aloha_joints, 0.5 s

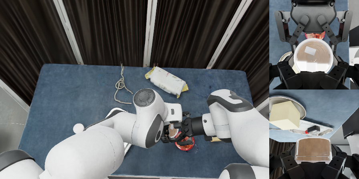R joints 8 1 -19 -152 64 112 -16, 367 -138 158, -2 85 -53, -100 -3 1, 75. L joints 0 0 -43 -141 -31 152 27, 367 -126 184, 1 -34 -94, -100 -2 0, 80. Camera 68 -2 1124, 45 2 -89, 5 -100 0
[-0.006, 0.001, -0.748, -2.470, -0.546, 2.657, 0.468, 0.94, 0.140, 0.020, -0.331, -2.652, 1.119, 1.961, -0.280, 0.88]

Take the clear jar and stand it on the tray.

[-0.007, -0.001, -0.750, -2.469, -0.548, 2.656, 0.467, 0.47, 0.139, 0.015, -0.331, -2.654, 1.118, 1.967, -0.280, 1.00]
